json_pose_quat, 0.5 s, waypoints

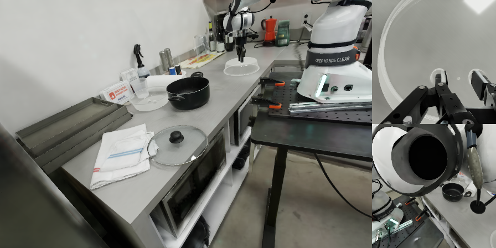R 414 -644 65, 1 0 -100, -51 86 -1, 39. Camera 113 729 472, 46 -71 -54, -88 -43 -18
{"arm": {"position": [0.414, -0.644, 0.065], "rotation": [0.004, -0.266, 0.964, -0.002], "gripper": 0.039}}

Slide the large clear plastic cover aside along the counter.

{"arm": {"position": [0.416, -0.641, 0.067], "rotation": [-0.001, -0.261, 0.965, 0.003], "gripper": 0.003}}
